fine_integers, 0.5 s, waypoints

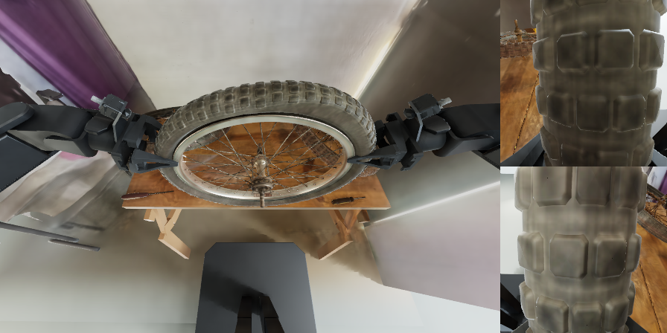R 416 -192 339, 0 91 -41, 100 1 2, 35. L 419 189 338, 1 -91 -41, -100 0 -2, 56. Base. Camera 218 24 619, 50 0 -87, 0 -100 0
41616,-19161,33873,-14993,-15382,-9880,3514,41902,18893,33816,15060,-15328,9979,5626,0,0,0

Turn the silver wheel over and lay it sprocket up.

41632,-19138,33886,-14988,-15374,-9891,0,41411,18861,33570,14668,-15515,9995,6171,0,0,5
